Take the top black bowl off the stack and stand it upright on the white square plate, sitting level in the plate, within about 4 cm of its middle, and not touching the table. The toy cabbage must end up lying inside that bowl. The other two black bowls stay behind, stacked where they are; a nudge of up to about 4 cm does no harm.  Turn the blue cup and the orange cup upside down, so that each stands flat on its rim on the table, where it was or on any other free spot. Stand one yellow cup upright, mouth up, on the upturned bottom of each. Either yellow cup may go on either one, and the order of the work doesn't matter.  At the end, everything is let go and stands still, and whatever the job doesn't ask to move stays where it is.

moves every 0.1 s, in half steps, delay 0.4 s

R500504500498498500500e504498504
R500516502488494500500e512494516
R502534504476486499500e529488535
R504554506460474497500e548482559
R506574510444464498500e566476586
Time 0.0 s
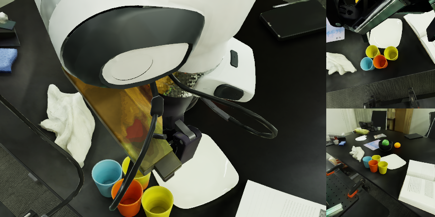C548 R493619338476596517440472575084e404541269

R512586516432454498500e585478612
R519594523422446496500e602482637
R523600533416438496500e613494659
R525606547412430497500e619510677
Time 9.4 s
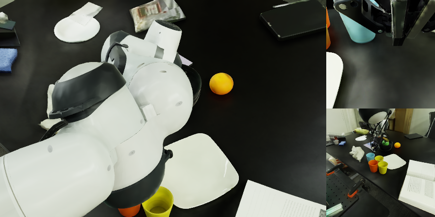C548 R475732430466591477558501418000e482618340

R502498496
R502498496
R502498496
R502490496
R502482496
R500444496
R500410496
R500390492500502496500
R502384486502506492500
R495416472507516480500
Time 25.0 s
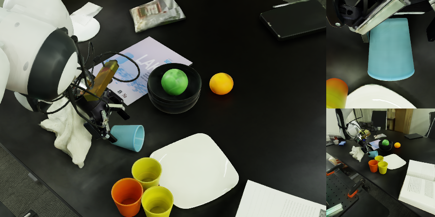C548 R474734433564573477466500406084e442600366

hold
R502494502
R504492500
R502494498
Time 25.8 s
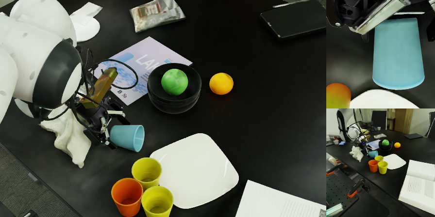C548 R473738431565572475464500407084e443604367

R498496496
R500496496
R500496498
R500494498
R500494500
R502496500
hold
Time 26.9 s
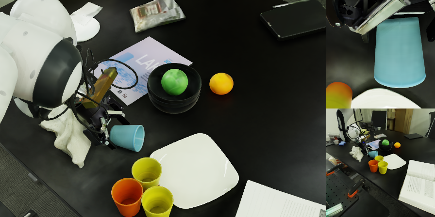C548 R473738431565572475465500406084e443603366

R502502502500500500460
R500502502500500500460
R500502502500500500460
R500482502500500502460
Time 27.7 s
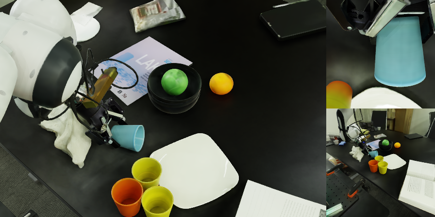C548 R473737431565572475465500406064e444602366

R490424486518498564490
R487452480518498574490
R485476478520498577490
R477492483520496579490
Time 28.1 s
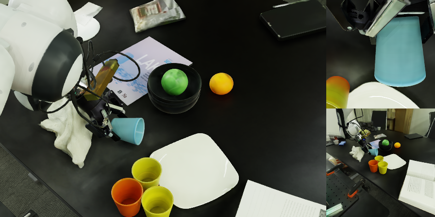C548 R473728433559578479467500406064e448594361

R474498491520496581490
R470498499520494581490
R470498509520494581490
R470502517520494583490
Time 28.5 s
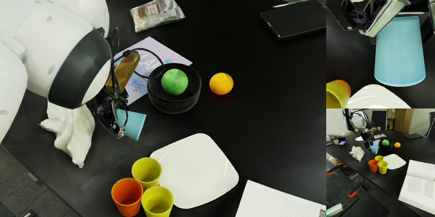C548 R474723431532594487469497405064e460585350

R471504523522494585490
R475504529523496587490
R479502529521496587490
R483500531519496588490
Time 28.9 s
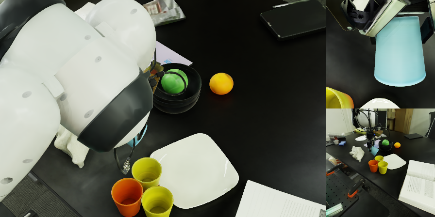C548 R472722427496600494474493404064e475587337

R485498532519494590490
R487498534516494584490
R489502534516496578490
R493512532514500560490
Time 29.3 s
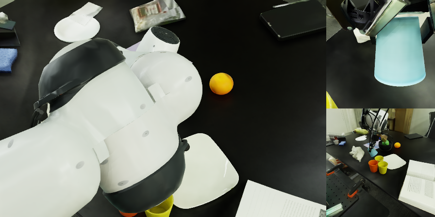C548 R469722426458591500482491402064e487600326

R495520528511502544490
R497516526507502530490e481560533
R499506522505502520490e483534531
R503498520502502512490
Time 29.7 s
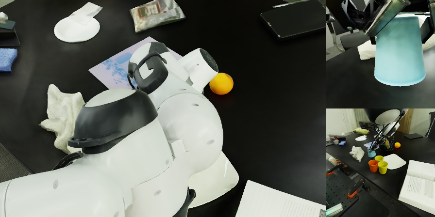C548 R467722427429571501490491401064e491617324

R506494512500500508490
R506494506500500506490
R506496502500500506490
R506500502
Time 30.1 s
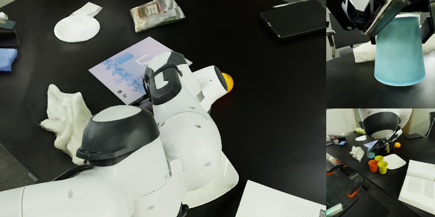C548 R466725429421561504490494401064e490626326

R504502502
hold
hold
hold
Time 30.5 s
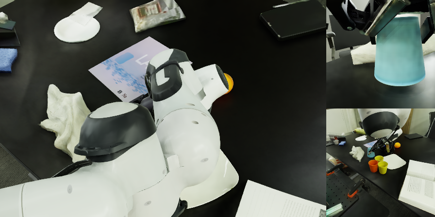C548 R466724430420559504490494401064e489627327

hold
hold
hold
hold
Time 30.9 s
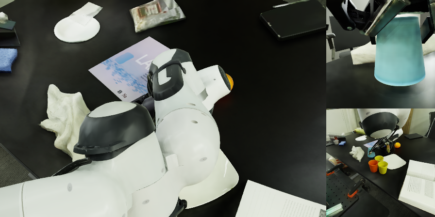C548 R467724430419559504490494401064e488627328

hold
R506500496500502498490
R510504492500502494490
R510516492
R508528492
R508530494e496488510
R506530498e494488514
R504522504
R506512506500502494490
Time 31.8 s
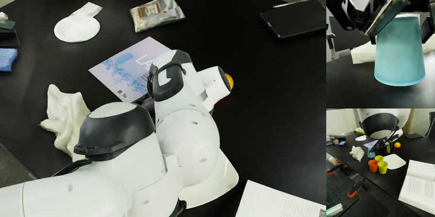C548 R467725430419559504490493401064e488628328

R508502508500502492490
R508500506500502492490
R508500504500500492520
R506500502500500494520
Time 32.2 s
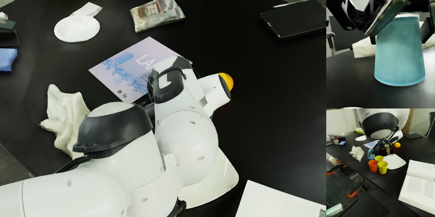C548 R467729429418558505489493401064e488628329

R504500500500500494520
R502500500500500496513e500480504
R504492496
R504482494
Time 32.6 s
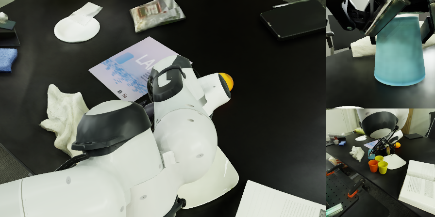C548 R467729429419559505489494401068e487628330

R518450493
R532422493
R536412489
R533408481498498500500
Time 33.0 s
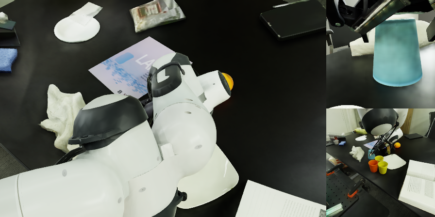C548 R469729430420560505488494401084e487625330

R525434465494496490500e513428472
R519458453491496478500
R520480433485496460460
R528494421480496443460
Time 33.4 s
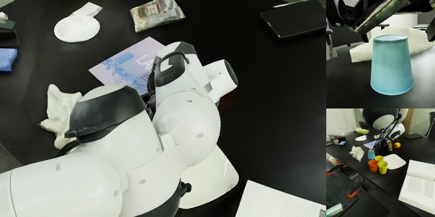C548 R474721431422563506488495401084e488620330

R535498407478496431463
R537494401478494425473
R537492397478494421483
R537490397478496419493
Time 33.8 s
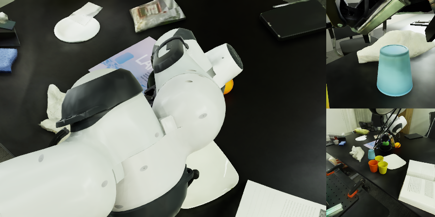C548 R479715427430572504489495401076e488608327

R531488409480496425500
R526486421484496430500
R513492448489498448500
R503500468493498464500
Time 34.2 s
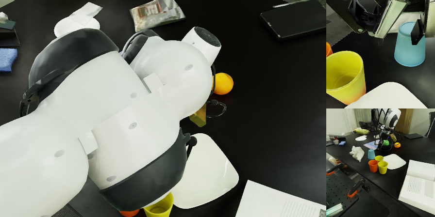C548 R488716414465593493489489401044e483588325

R494504486497500480500
R490506498502500490500
R488506506502500494500
R488506510
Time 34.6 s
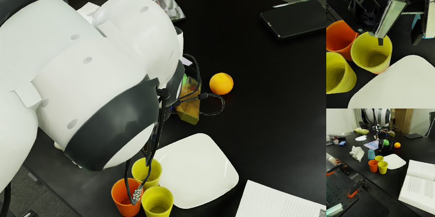C548 R493715404491599486487485402044e475575326

R486504512
R484504514
R484504514
R486504512
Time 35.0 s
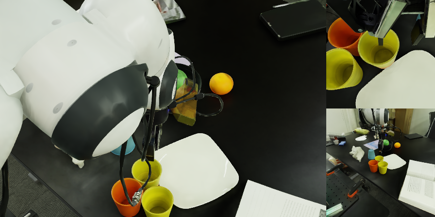C548 R494715402496599485486484402044e473572327

R490504508
R496504506
R500506502
R500506502
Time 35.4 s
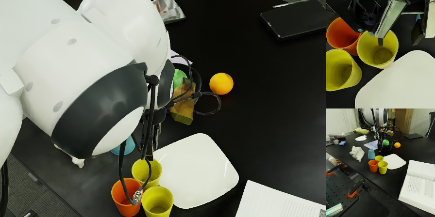C548 R493716402498599485486485402044e473572327

R502506502
R502504502
R504502502
R504500504
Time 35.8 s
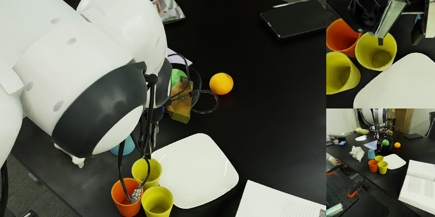C548 R492715403499599485486485402044e472572327

R504500504
R502500504
hold
hold
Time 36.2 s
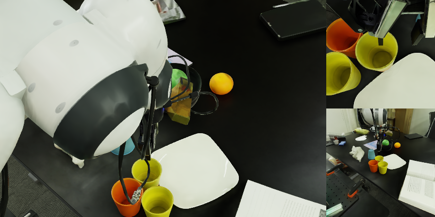C548 R492716403498599485486485402044e473573327

hold
hold
hold
R500504498
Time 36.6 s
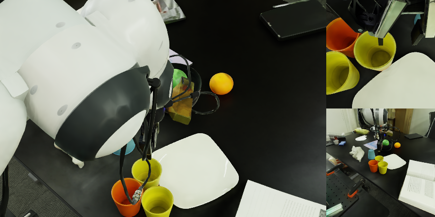C548 R492716403498599486486485402044e474573327

R502508498
R500528494
R502546492
R502556490
R504562492
R504548496
R504534502
R504518504
R506508506
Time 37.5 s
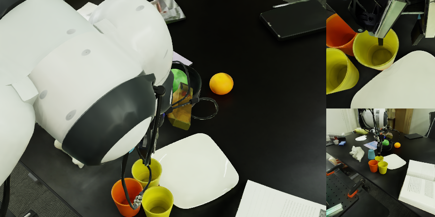C548 R491721402497599485487485402044e475576328

R506502504
R506502502
R506502500500502496460
R504502500500502496460
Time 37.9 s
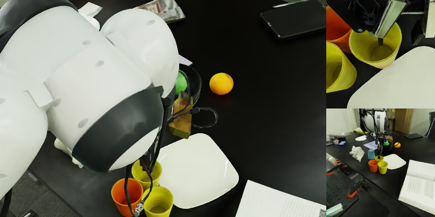C548 R491726401496599486487485402044e477579328

R504500500500502496460
R502498500498500496469
R502496500498500498479
R502494498500500498489
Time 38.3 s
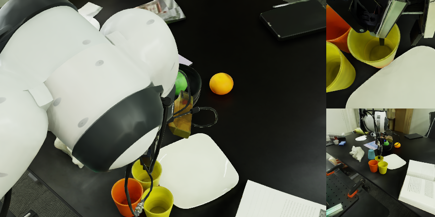C548 R492727402496599486487486402035e477580329

R494478496500502500495
R488464496
R478424513500514500500
R469386527498528502496
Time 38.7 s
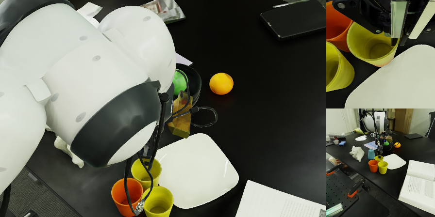C548 R492727402498599486486485402004e476579330

R458348555498552502496
R450324573496572502496
R449340592494586502496
R447368602494594504496
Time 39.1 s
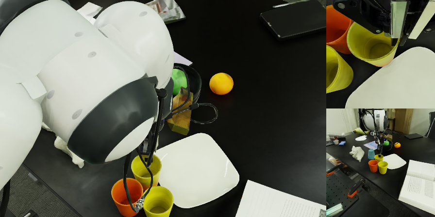C548 R492723405498599487482487402004e474577330

R449446600494590506496
R451512593494584508496
R466548563494562508496
R477560541494544510496
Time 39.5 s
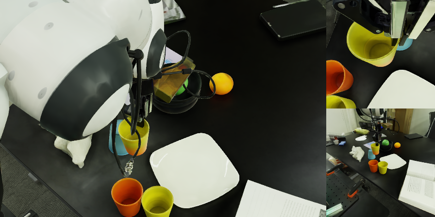C548 R486701418495599490449489415004e467569330

R489548524496526510496e525550525
R496528514498514510496
R500512510498508508496
R498504506498504506496
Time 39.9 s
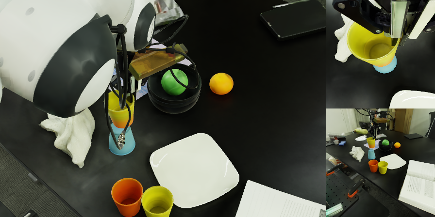C548 R480697431492599493420489440004e463569336

R496502502498502506496
R494502500498500506496
R494504498498500506496
R494502496498500506496
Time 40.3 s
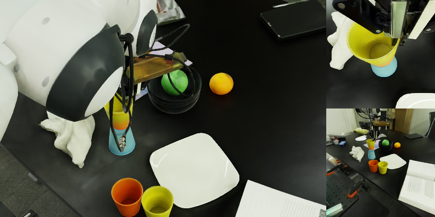C548 R479701433490599493416488447004e465574339

R496500496
hold
hold
hold
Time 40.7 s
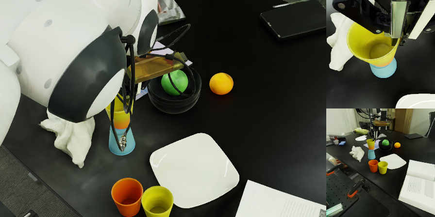C548 R479702434489599492416487448004e465575339

hold
hold
hold
hold
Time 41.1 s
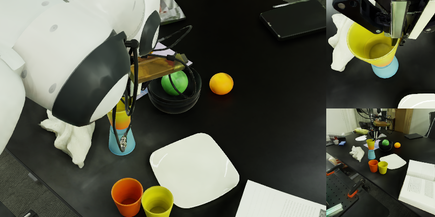C548 R479702433487599492416485448004e466575339

R496502504
R494506508
R494520508
R494532506
R498534508
R502532508
R506522510
R508514512502500494496
R510510512502498494496
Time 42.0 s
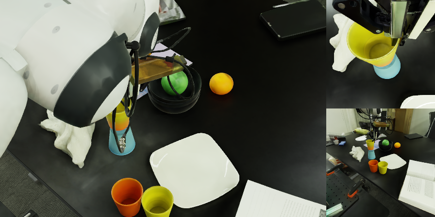C548 R478703433486599492416484448004e467576339

R510508512502498494496
R510506510502498494540
R510506508502498494540
R510506506502498494538
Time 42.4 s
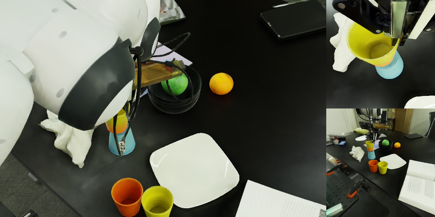C548 R477706433485598491416482448004e467578340

R508506506502498494528
R506494506502500496519
R506482504502500498509
R508440502
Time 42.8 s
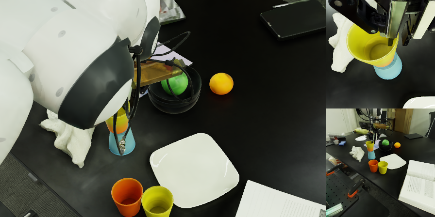C548 R477706434485599491416483448020e467578340

R508402498498500498500
R497390466488494488500
R484388432475488483500
R469418389461480469540
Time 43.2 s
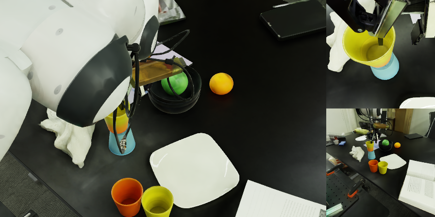C548 R478706435487599492416485447044e466578341

R458450357453472457540
R453472337448470445538
R455482329448470439528
R461484325450470435519
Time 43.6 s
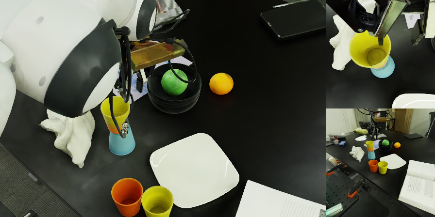C548 R480694434494599487418488444045e462572339

R467482325454468433510
R473510335460468435500
R475538343464470437500
R484578376475478451500
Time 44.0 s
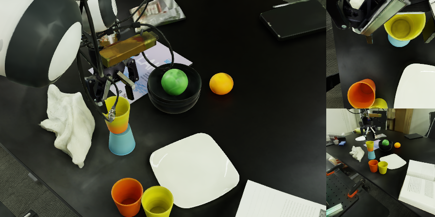C548 R473692416521591465427491433079e452564340

R491608408483486464500
R500620446491494478500
R507620470496500488500
R508590486500504494500e531572543
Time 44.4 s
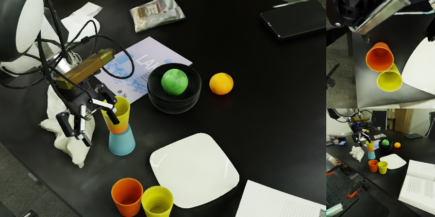C548 R466698393557569455440497420084e442563345

R506562498502506496500e527552527
R502530504504506498500
R502510502504506498500
R502500500504506498500
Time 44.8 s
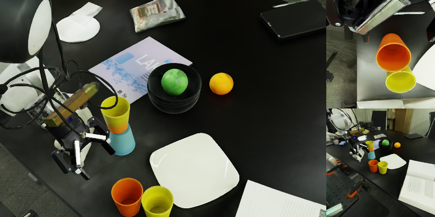C548 R466713386564562455444498417084e441571352

R502496496504506498500
R502496494504504498500
R502496492
R500496492
